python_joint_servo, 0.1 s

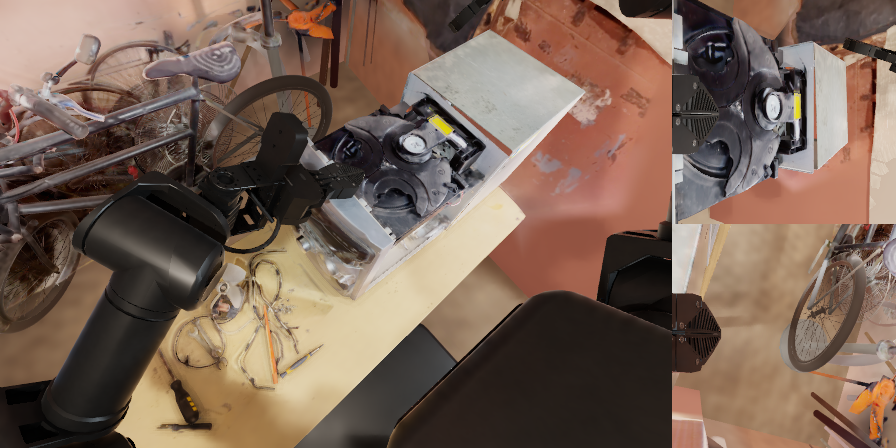R joints 44 -145 26 -55 -132 18 54, 565 -603 330, 44 13 -89, 25 -97 -2, 0. L joints -67 27 -59 -110 54 53 -31, 393 -163 335, -2 -84 -54, -100 4 -2, 0. Camera 172 54 816, 33 -26 -91, -62 -78 0
right.servo_j([0.768, -2.539, 0.448, -0.963, -2.299, 0.314, 0.948])
right.gripper.move(0.000)
left.servo_j([-1.178, 0.479, -1.028, -1.922, 0.943, 0.932, -0.547])
left.gripper.move(0.000)

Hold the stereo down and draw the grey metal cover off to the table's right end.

right.servo_j([0.904, -2.535, 0.405, -0.828, -2.370, 0.389, 0.917])
left.servo_j([-1.176, 0.489, -1.043, -1.915, 0.941, 0.953, -0.545])
